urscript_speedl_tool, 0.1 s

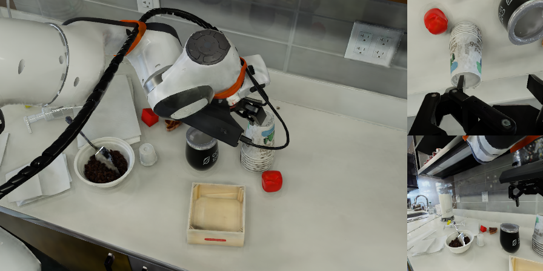R 76 785 706, 21 90 39, -85 -3 53, 89. Camera 999, 0 78 63, 100 0 0

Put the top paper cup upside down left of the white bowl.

speedl(in_tool([-0.039, -0.043, 0.027, 0.02, -0.13, -0.03]), a=5)
rq_move(0)
